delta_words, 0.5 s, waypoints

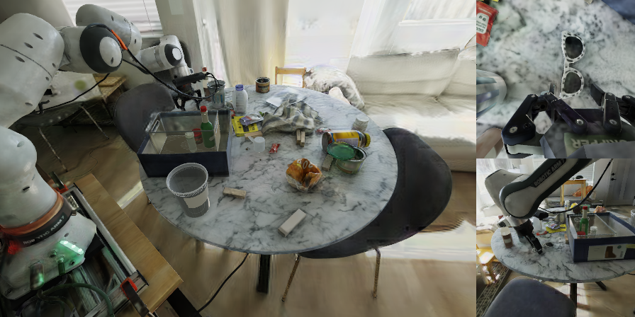R -266 559 971, 17 95 -27, -85 0 -53, 64. Camera 576, -4 68 74, 100 6 0

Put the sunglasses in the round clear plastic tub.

R right 1 down 5 near 2 tipaway 0 close 1
